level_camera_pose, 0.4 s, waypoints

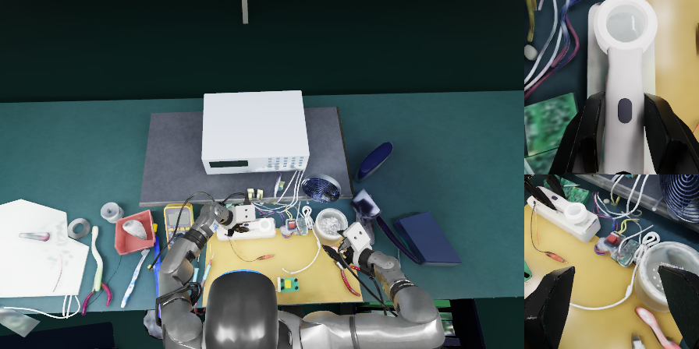R 201 880 219, -60 58 56, 74 14 65, 60. L -43 1008 298, 57 82 1, 5 -2 -100, 26. Camera 1067, 0 90 43, 100 0 0
R550720305440558556574514565060 L489752324557582501505498400026

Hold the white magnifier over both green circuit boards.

L489754325557582502505499400000
